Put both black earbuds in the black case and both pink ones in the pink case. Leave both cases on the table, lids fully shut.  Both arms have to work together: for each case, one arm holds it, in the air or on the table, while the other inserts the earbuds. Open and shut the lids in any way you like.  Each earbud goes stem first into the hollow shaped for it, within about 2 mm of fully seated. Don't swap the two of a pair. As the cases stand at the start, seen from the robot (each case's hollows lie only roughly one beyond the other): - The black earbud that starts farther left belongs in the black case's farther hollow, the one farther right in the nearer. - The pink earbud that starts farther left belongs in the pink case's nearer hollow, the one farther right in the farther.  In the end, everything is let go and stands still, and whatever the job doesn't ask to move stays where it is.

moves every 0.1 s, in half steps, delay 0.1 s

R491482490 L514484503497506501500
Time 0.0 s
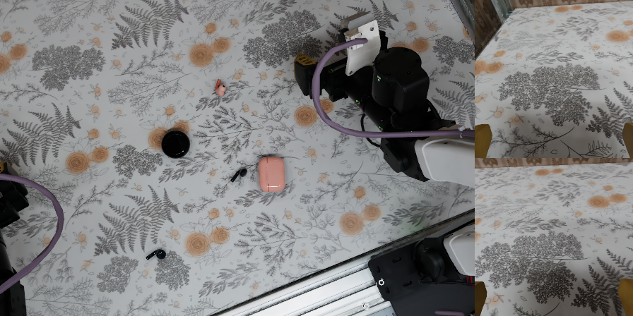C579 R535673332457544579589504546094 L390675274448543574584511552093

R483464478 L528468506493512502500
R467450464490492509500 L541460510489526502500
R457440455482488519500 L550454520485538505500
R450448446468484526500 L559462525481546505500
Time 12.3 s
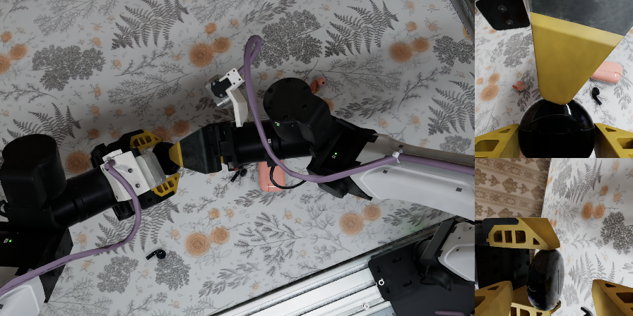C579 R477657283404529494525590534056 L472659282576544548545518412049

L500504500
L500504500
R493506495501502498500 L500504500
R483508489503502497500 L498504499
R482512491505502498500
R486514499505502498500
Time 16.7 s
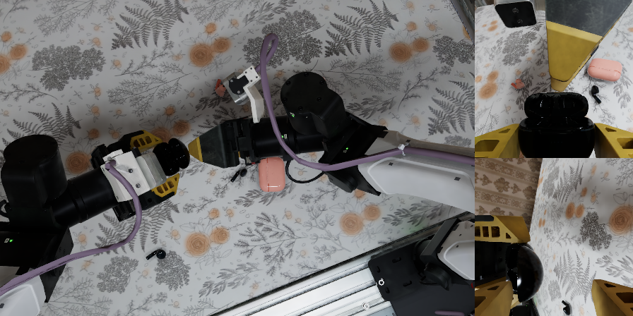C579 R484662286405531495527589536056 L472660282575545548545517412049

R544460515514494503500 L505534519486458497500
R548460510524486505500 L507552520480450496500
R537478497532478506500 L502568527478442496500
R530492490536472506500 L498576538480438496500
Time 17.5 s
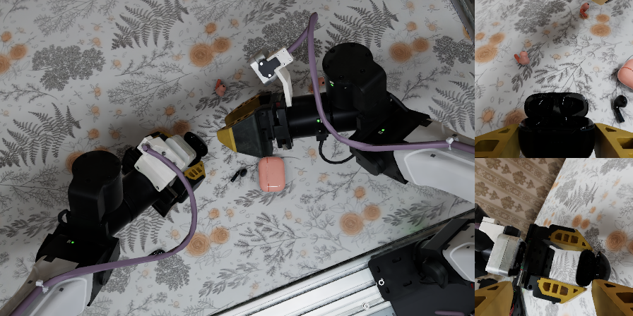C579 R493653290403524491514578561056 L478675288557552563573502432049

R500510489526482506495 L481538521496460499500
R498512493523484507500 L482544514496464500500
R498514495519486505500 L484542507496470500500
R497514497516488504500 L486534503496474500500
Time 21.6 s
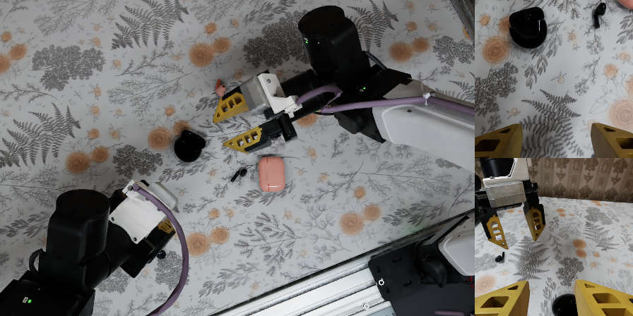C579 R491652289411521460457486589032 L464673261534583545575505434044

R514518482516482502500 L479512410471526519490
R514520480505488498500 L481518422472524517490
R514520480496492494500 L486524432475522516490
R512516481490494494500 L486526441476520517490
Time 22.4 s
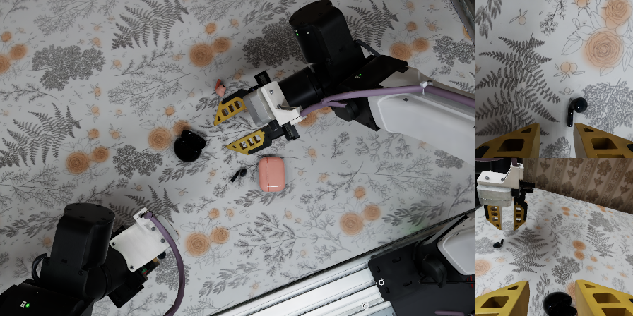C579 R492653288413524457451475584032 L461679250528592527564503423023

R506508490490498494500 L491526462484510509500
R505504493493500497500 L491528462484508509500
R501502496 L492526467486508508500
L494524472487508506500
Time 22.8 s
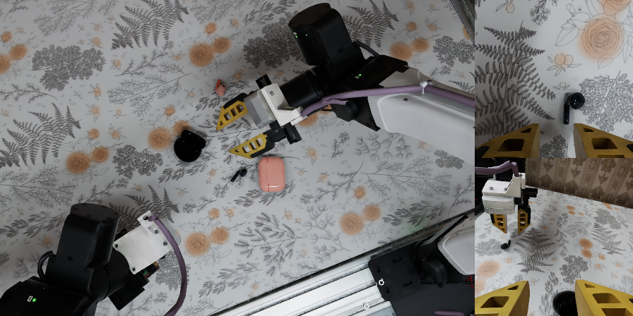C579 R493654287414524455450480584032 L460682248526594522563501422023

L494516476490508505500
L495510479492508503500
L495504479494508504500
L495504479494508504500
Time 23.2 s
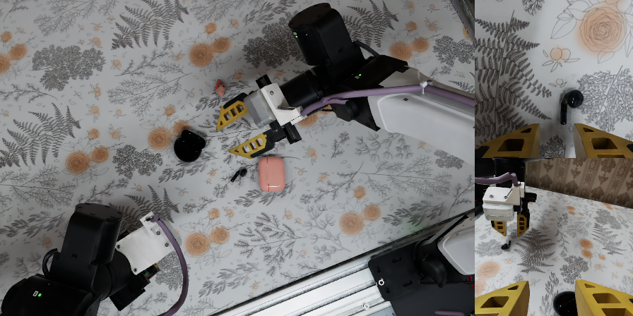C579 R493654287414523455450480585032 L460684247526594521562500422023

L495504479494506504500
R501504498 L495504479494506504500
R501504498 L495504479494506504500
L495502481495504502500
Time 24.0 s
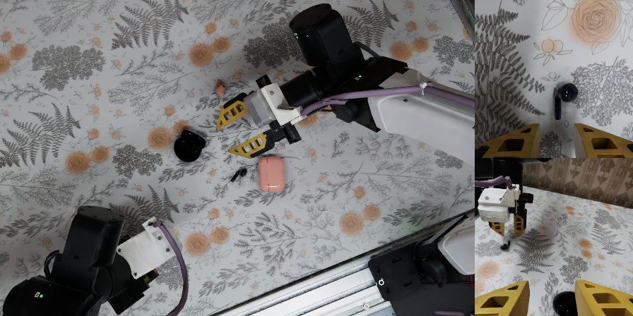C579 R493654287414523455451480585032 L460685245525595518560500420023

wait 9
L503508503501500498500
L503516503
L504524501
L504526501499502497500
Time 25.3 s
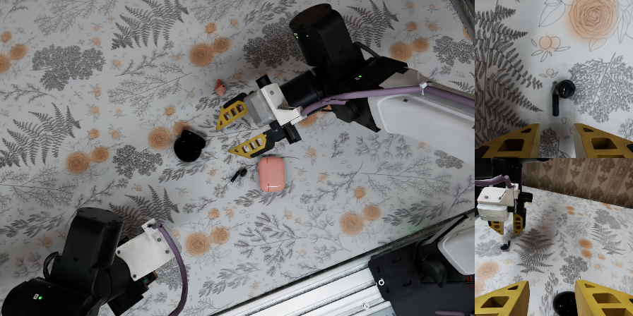C579 R493654287414523455451480585032 L459685244524595517560499420023

L506526507
L509526510
L511528511
L512528509
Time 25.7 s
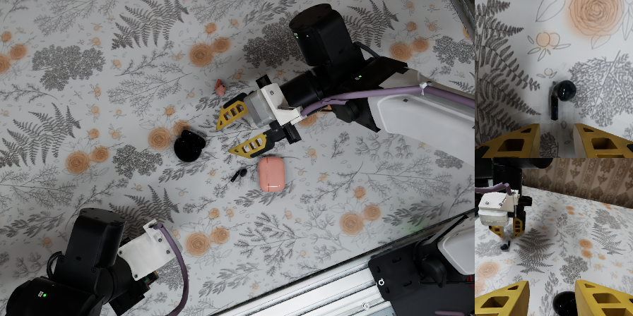C579 R493654287414523455451480585032 L459687244524596517560499420023

L512522509
L510516508
L506512507
L507512505
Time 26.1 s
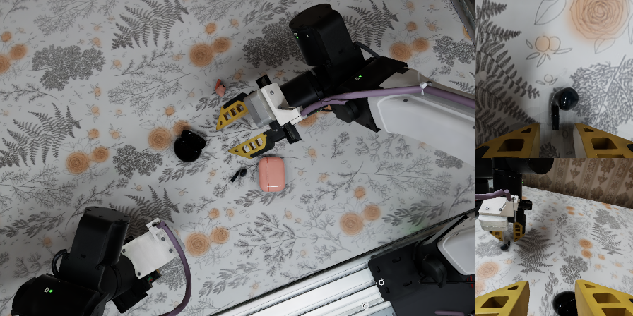C579 R493654287414523455451480585032 L460689245524595517559499419023

L506512502
L506512502
L504510500
L504506500
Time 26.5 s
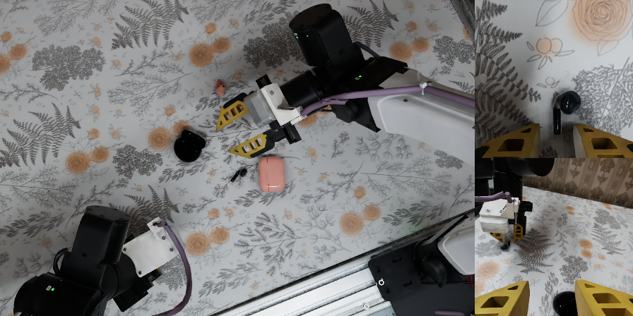C579 R493654287414523455451480585032 L460690246524595517559499419023

L504504500
L503504497
L503504497
L502504494
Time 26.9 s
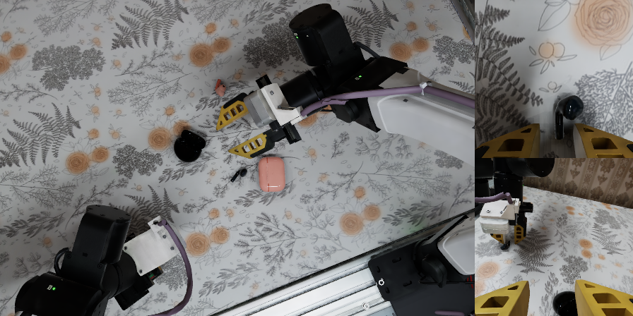C579 R493654287414523455451480585032 L461690246525595519559500419023

L500504494
L500504494
L500504494
L500504494
L498504493
L498504493498500499495
L498504493498500499495
L498504493497500501490
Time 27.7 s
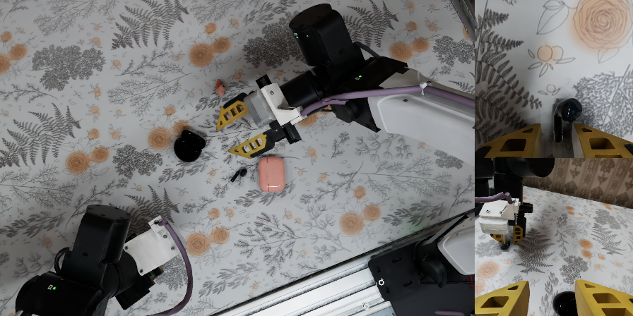C579 R493654287414523455451480585032 L461690246526595518559499419020

L496504494497500501491
L496504494497500503493
L493504495497498503495
L493504495497498503495
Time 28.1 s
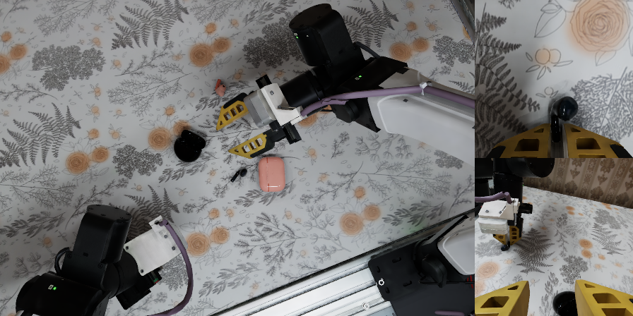C579 R493654287414523455451480585032 L462690246527594518559499419006

L494504493
L492504493
L491504495
L493504495499498504505
R494506493500498500500 L496480500498500499500
R488512487500496500500 L498458506499500497500
R476520478502494501500 L503436525503500482500
R465524469502494501500 L510414545507502464500
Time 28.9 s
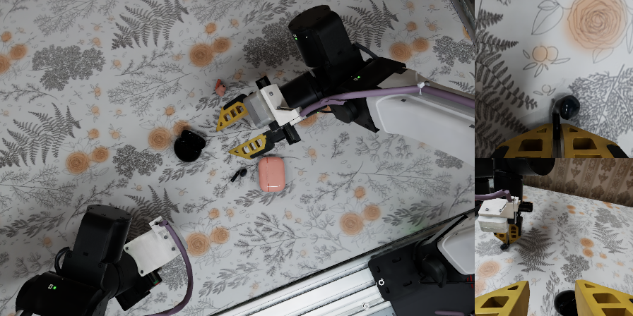C579 R492656286414523454450481584032 L461689245527595515559496420004

R452528462504496501500 L524402576516504448500
R445530464506498502500 L536400589521508441500
R455518483507502503500 L539422566518512453500
R456510492507504505500 L540434563517514455500
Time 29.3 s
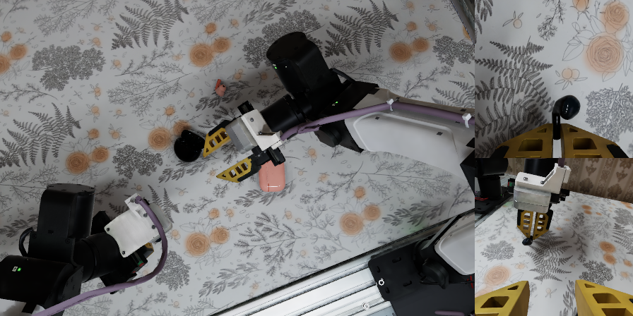C579 R487662277418524448444484581032 L461681254545588518561485422004

R458504497509506505500 L537436564519512456500
R460506493507506505500 L534434573521510457500
R462508492506504502500 L529434574525508458500
R467504496506506502500 L528434571529510460500
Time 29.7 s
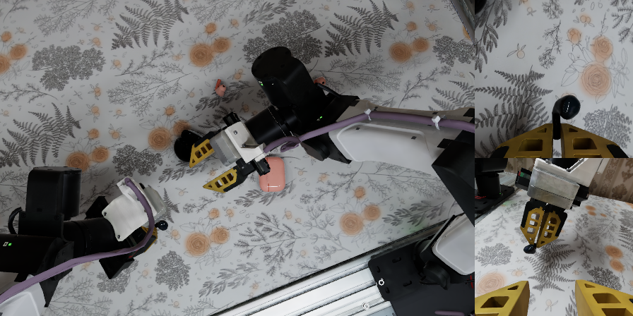C579 R482664275418524448444483581032 L464679258558580516556474422004

R470500499507506505500 L525438568528508461500
R473496502507506505500 L522440564528508466500
R475496503505506504500 L521440562529508470500
R481496504505506504500 L517442556528506477500
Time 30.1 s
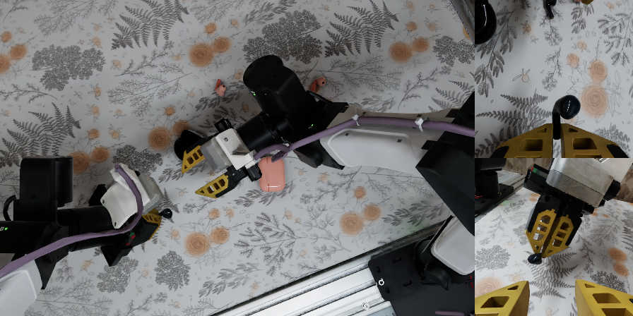C579 R480666273418524448444482581032 L466678262568571517553468421004

R478496502505504504500 L513442554528506472500
R477496499505504504500 L511444554528506466500
R473500498506504502500 L511446554529506460500
R476496501506504502500 L513446550530506467500
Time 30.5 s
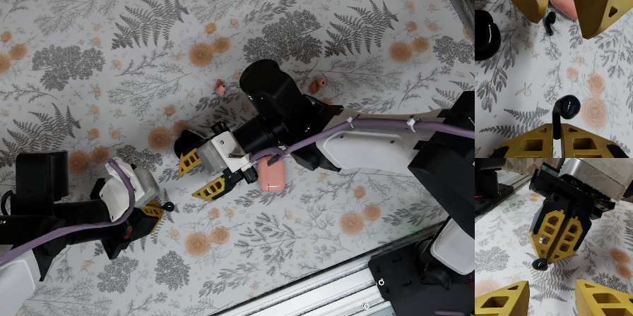C579 R479666272418524447443483580032 L467677264574565518550465421004

R480492507507506505500 L511444543529506475500
R482488512507506505500 L510448534526506482500
R482486512507506505500 L507454531523506485500
R483488511507506505500 L504458527521504489500
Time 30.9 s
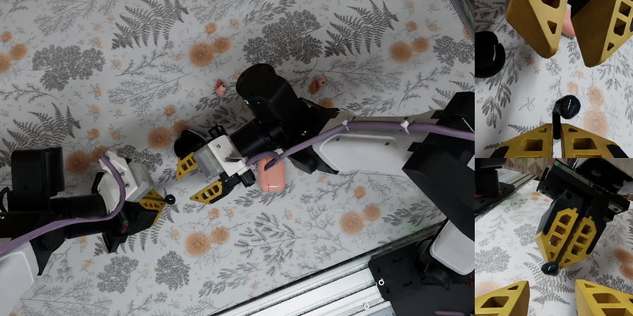C579 R478667271419524447443483580032 L468676267579558520546464419004

R483488511507506505500 L504460527521504491500
R486486509504504506500 L502464527518504492500
R488488508505502504500 L502468522515504495500
R491490507 L501476515512502496500
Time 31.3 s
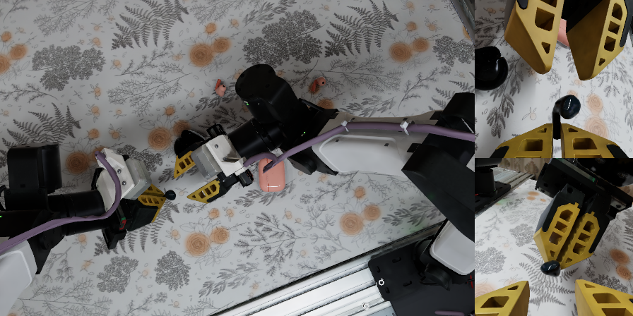C579 R477667272417524449445481581032 L469672270582553522544467416004

R494492504 L500490504
R497496501
hold
L500500496
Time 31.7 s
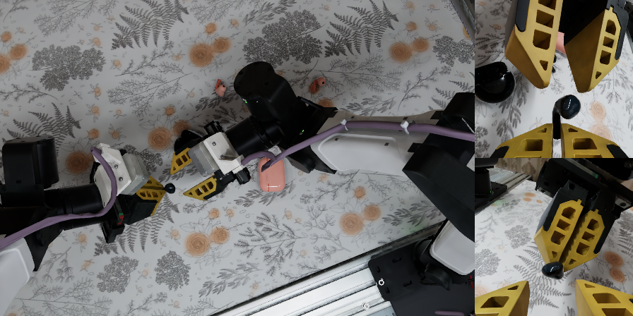C579 R476666273417524450445480581032 L469671271583551523543469415004

L500500496
L500500496
L500502496
L500502496
L500504496
L500504496
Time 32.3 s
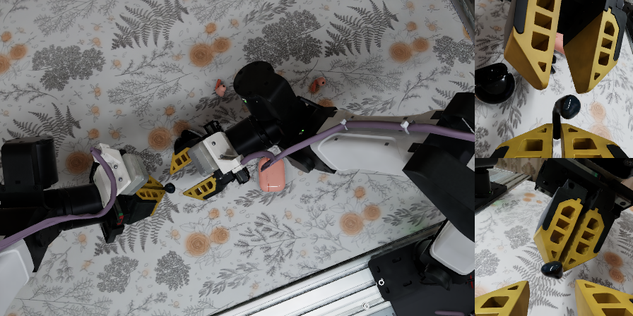C579 R476666273417524450445480581032 L469670271583551524543470415004

L499504497
hold
hold
hold
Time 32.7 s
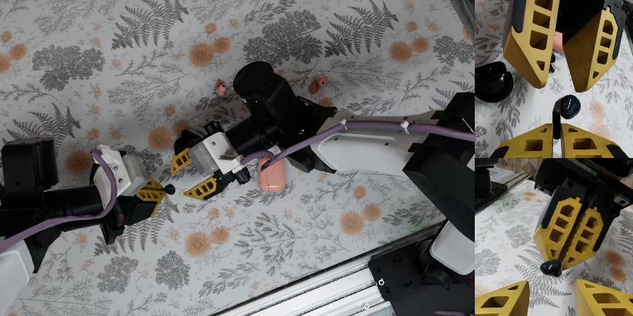C579 R476666273417524450445480581032 L469671270583551523543470415004

R493498495499500502495
R488498491500502500495
R485498490
R486498497
R485498501
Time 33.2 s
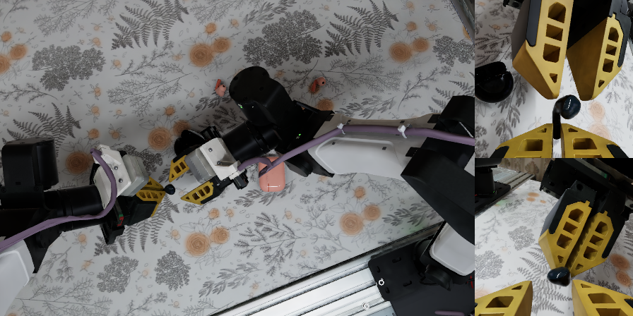C579 R475666270418525448443480580028 L469671270583551523543470415004

R482498502499506502500
R480498501
R484500502
R489502506
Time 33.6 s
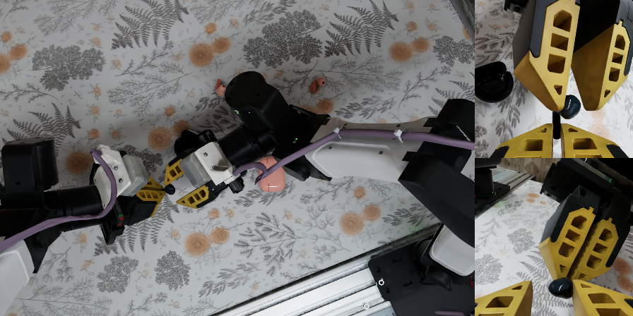C579 R473666269418525449444480580028 L469671270583551523543470415004

R493500508
R495502509
R495502509
R495502507
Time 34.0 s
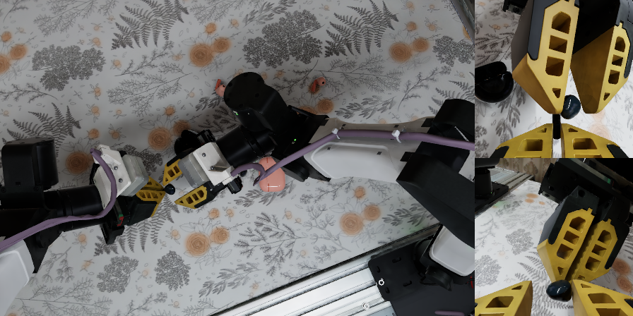C579 R473666269417525449444480581028 L469671270583551523543470415004

R495502507
R496500505
hold
hold
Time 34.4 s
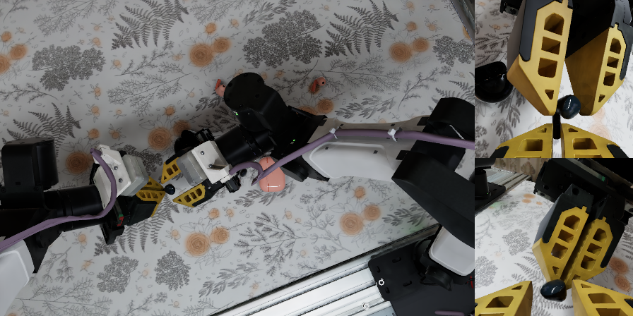C579 R472666270417524450446480581028 L469671270583551523543470415004

hold
hold
hold
R502500501500500500495
R502500501500500500495
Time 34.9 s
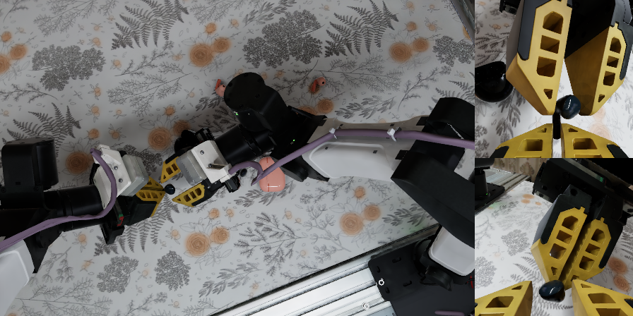C579 R472666270417524451446480582025 L469671271582552524543470415004

R502500501500500500490
R502500501500500500490
R502500501500500500490
R502500501500500500492
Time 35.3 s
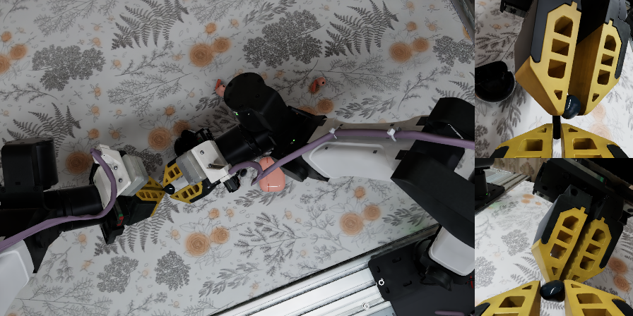C579 R472666270417524451446480582016 L469671271582552524543470415004

R502500501500500500495
R502500501500500500495
R501500498500500500505
hold
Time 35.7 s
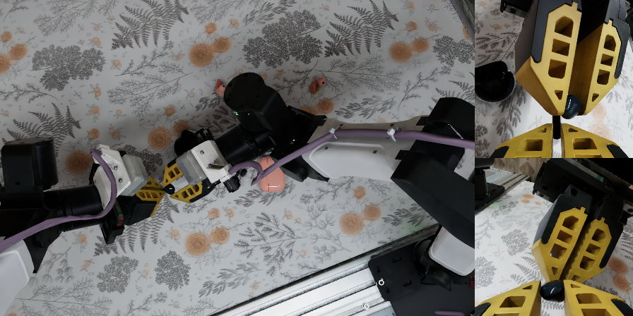C579 R472666270417524451446480582015 L469671271582552524543470415004

hold
hold
L501500498499500502514
L501500498499500502512
L500500500500500500507
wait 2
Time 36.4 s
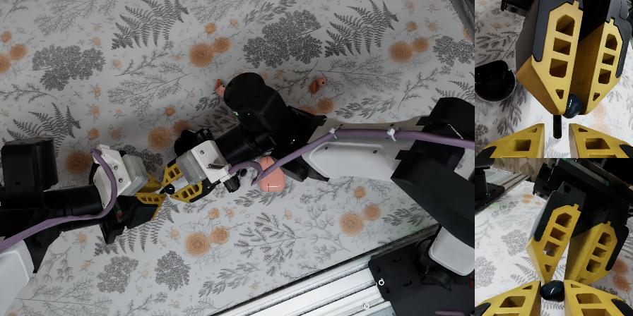C579 R472666270416524451446480582015 L469671271582552524544470415016

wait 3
L488496493
L475494488
R516488513 L468494490503492503500
R530476527 L469494492509486505500
R544460541500504496500 L486502503512478509507
R556444550498506493500 L496510520515472512507
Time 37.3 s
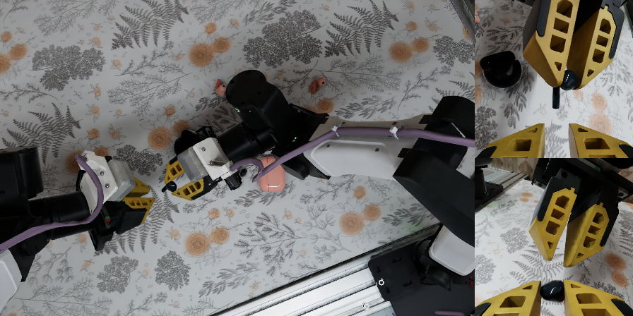C579 R474666274415526453448482584015 L464670267579553529549471418018

R547444533500502496500 L500510534515472512500
R543446532496508488500 L509510553518468514523
R545450534493516478500 L517510567522462515523
R551444546491526473500 L524516576526456516534
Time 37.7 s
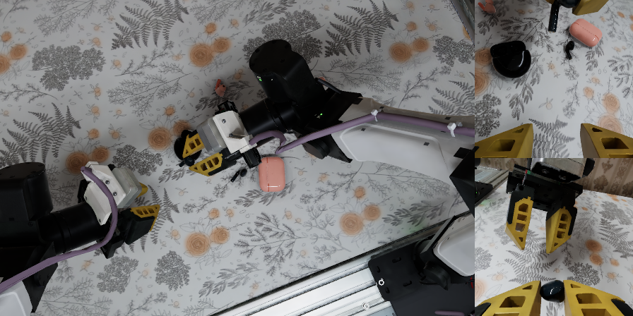C579 R480660280414529459453485587015 L465674269572557539560476424039

R554440560493534469500 L525514585528452515522
R554444564492536465500 L519512593531448514516
R557454563489538461500 L517518595531446514506
R544472541490526470500 L504512577524456509500
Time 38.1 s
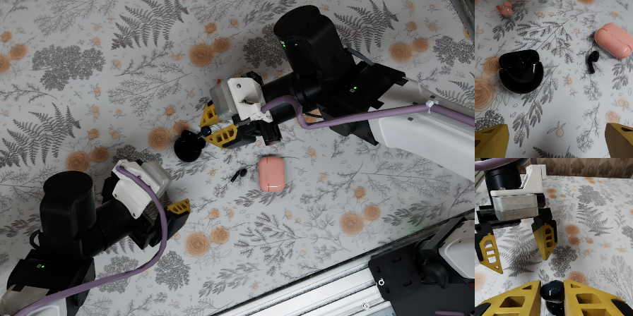C579 R488650292412541475470493595015 L472680276558560555575488435071

R548474538488526470500 L500508566525458508500
R551468541489530468500 L497504563528460506500
R542464536492524476500 L497504552522468504500
R546456542492528476500 L498500538518478503500
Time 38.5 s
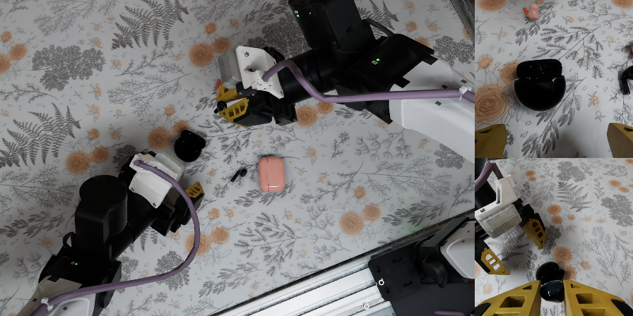C579 R493647300416552486483500599015 L474684281546560566584496445071

R551456541489530472500 L491486535517484500500
R556450554489538468500 L493486529515488499500
R559448557488542465500 L498490523511492498500
R560460551485542462500 L499492519511492498500
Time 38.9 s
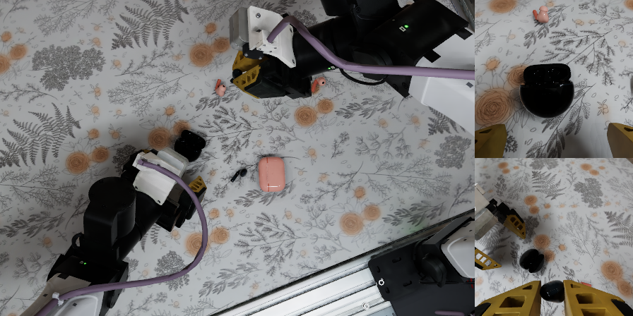C579 R499639309421561499499501600015 L473683283543558570586498449071

R561472547481542460500 L500492517509494499500
R558486544477544459500 L502492511507498498500
R556498539477542459500 L503490510507500498500
R547504523479534466500 L504492506
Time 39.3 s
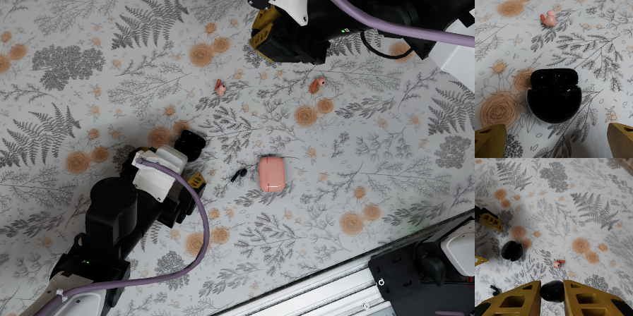C579 R504633317430571510517503598015 L472683284541556572587499451071

R543502517482532469500 L503496503
R540500513483530472500
R535496516485528473500
R529498509487522478500 L501504498
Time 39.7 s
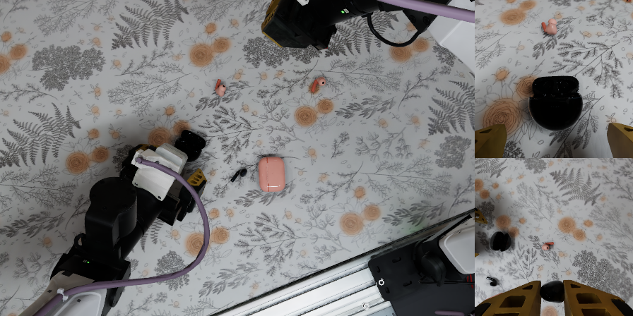C579 R508631321442580516532505595015 L473682285541554573587499451071

R528502505487522478500
R529502503487524478500
R526498506488526476500
R520498504489522479500
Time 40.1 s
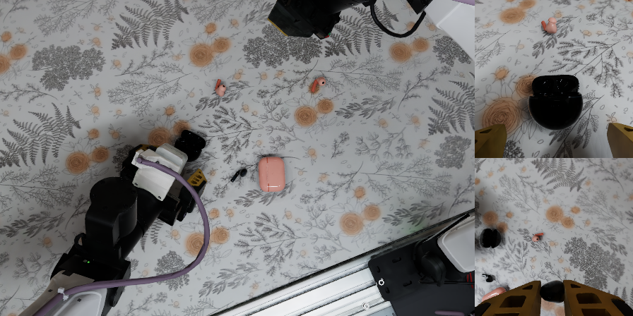C579 R511630325452586520545504589015 L473682285541554573587499451071

R520500499489528474500
R521504495486534469500
R520504493487528473500
R520506488488518480500
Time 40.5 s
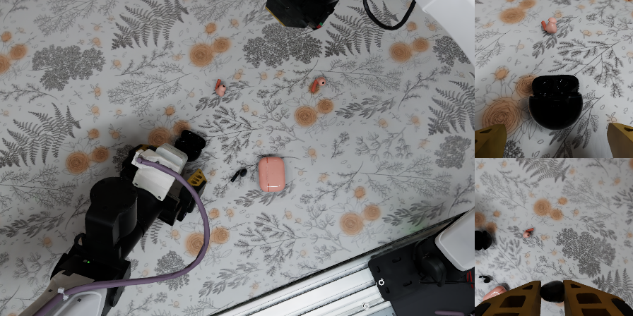C579 R511629327463590523556502583015 L473682285541554573587499451071

R525508486491512486500
R520506488494506489500
R513502490495504492500
R510502491494502493500
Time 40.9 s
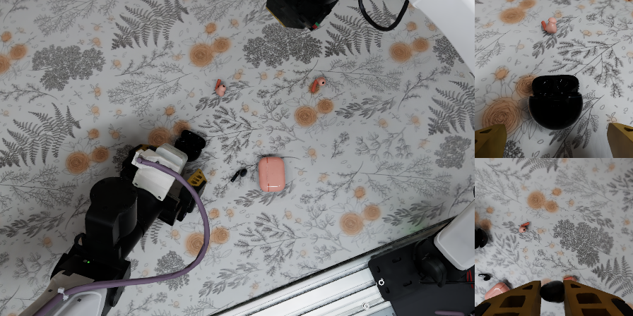C579 R513630326467592522559501581015 L473682285541554573587499451071

R507500492495500496500
R505502493
R501504496
R500502500
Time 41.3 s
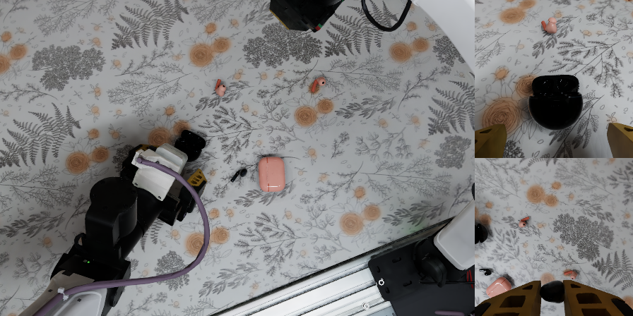C579 R514630325470593521560502580015 L473682285541554573587499451071

hold
hold
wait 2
L505508510498498499500
L510514519
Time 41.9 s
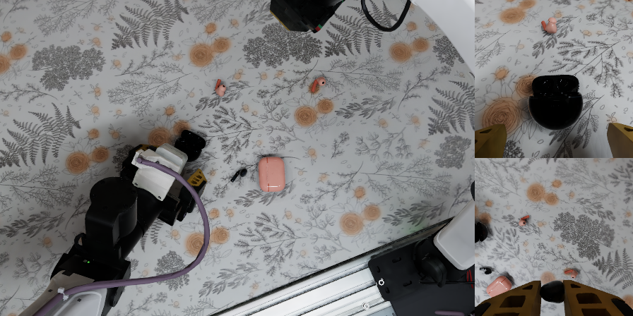C579 R514630325470593520560502580015 L473683285541555573587499451071

L513514527499498497500
L515496534504498495500
L515482538509496493495
L515478538509496493495
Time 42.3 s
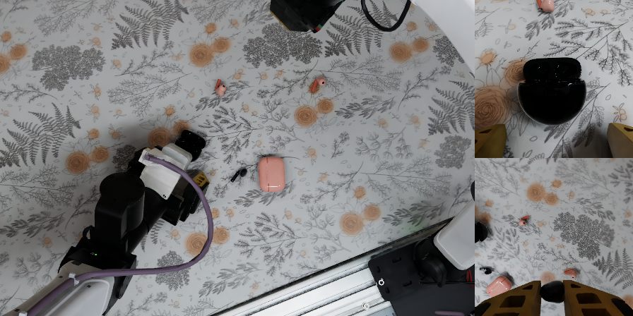C579 R514630325470593520560502580015 L473689286541559570587498451070

L516482536509498493493
L514484536508498495495
L514486536508498495500
L514484531508498495500
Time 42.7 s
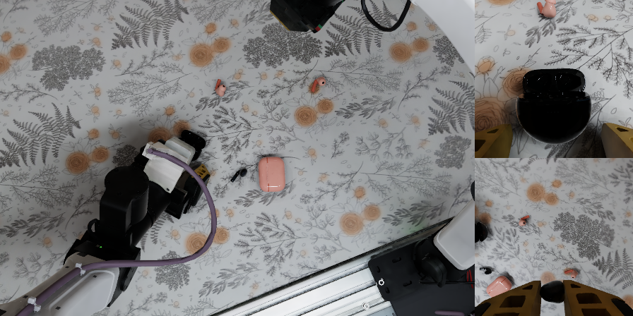C579 R514630325470593520560502580015 L475689288541558570587497451063

L510484523508498495500
L508484518506498496500
L506484517506498496500
L507484516506498496500
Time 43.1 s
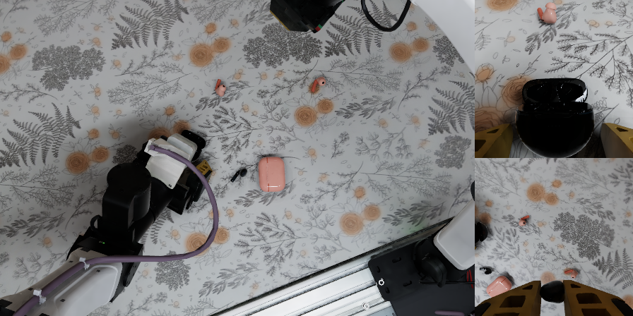C579 R514630325470593520560502580015 L475689290541557571587498451063

L507484516506498496500
L505484515506498496500
L504486512
L501490509
L500496504
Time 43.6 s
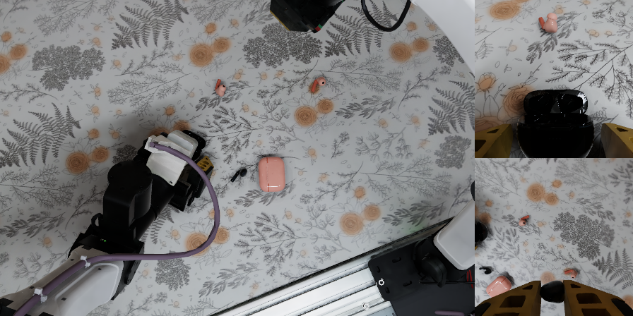C579 R514630325470593520560502580015 L476688291542555573588497452063

hold
hold
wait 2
L500500500499500502495
L500500500499500502495
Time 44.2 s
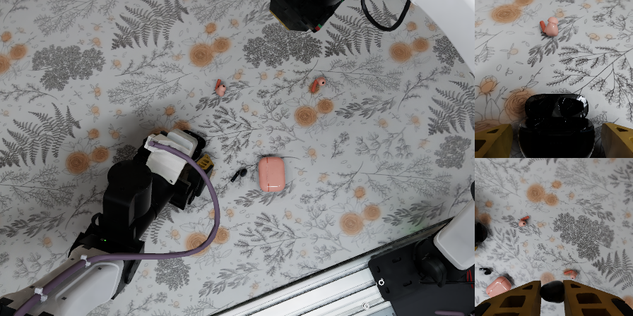C579 R514630325470593520560502580015 L476687292542554573588497452060

L500500500499500502490
L501502498497500501490
L500504496497500501490
L500504496497500501490
